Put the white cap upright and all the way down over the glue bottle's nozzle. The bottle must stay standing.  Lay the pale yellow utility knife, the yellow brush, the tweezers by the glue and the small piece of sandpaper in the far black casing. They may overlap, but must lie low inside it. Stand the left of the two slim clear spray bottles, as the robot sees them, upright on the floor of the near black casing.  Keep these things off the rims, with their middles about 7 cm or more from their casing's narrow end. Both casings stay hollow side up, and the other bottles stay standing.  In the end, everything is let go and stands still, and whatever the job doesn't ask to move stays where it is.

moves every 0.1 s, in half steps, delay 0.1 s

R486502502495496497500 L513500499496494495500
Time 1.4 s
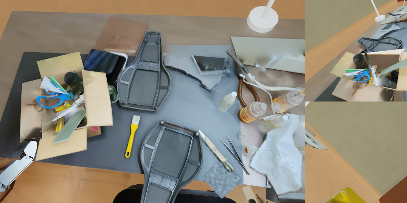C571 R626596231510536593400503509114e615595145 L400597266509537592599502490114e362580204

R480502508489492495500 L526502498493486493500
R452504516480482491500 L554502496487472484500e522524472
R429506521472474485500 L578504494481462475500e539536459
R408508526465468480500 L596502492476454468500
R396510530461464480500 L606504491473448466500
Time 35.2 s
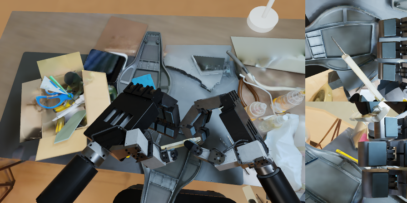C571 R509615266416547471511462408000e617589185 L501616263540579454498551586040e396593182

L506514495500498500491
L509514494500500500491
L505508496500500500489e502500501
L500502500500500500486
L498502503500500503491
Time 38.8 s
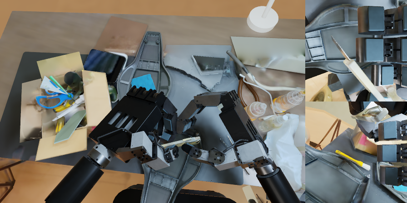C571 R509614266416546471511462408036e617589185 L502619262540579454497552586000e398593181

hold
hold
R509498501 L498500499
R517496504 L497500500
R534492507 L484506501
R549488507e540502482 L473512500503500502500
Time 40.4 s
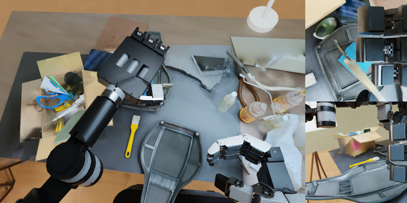C571 R525614246400504504495416446060e600592132 L487627308477597498485498599000e411584204

R515514486478520514507 L496518527509500511500
R517520480472524519500 L475522553520502524500
R528530471456536525506 L481520545515502520500
R531536466449544530506 L492508526509500509500
R531536466450544533507 L497506508
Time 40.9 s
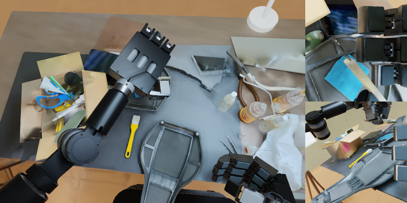C571 R533620241407491535501402479073e584586122 L487634314468595505487490599000e410578214

R529534466450544533507 L496502502
R530534465449544530507e448480515
R530532465449542530506e462492530
R529532469453538528500
R526528474460536526500
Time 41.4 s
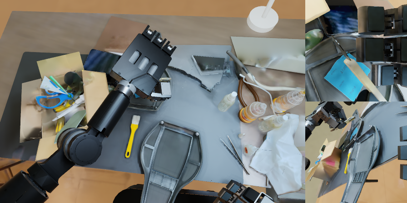C571 R542630232432494573529406519085e569579123 L487635314467594505488490599000e410578215

R515518482473526518500e489506534
R508510489482516512500e513520531
R505506496492506504500
hold
hold
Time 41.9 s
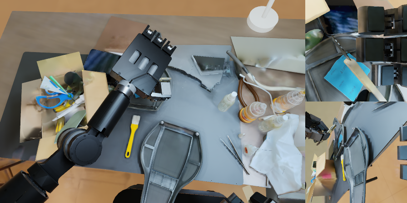C571 R544633229443499582541413528085e566579128 L487635314467594506488490599000e410577215

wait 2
R500518500 L498506503
R502534501 L495514504
R503564502e541530514 L491524509
R502588501497500500500e548534519 L489536509
R505582513 L487540508
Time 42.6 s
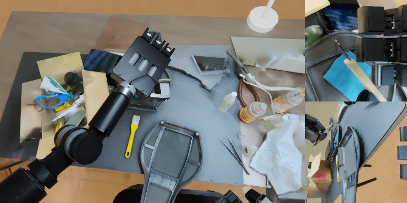C571 R545643230443499582541413528085e570582130 L487639315468595505487491599000e410575218

R506564526 L487538508
R506536543 L488532506
R506512558 L491526506
R506504568 L496518502500502500514
R505502572 L497508500502502501512
